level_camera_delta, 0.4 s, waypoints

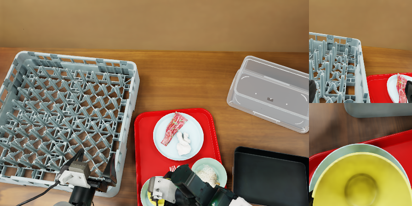R 5 813 89, -64 76 12, 19 0 98, 76. L -178 689 180, 21 6 98, 97 -17 -20, 95. Camera 891, -2 89 45, 100 2 0

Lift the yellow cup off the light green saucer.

R498479504502500502459 L500500500
